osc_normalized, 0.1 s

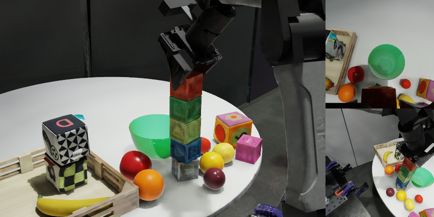R 364 -299 249, 62 -12 -78, -21 -98 -1, 74. Camera -28 484 570, 46 -79 -41, -86 -50 0

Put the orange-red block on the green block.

[-0.024, 0.014, 0.071, -0.030, -0.032, 0.000, -1.00]
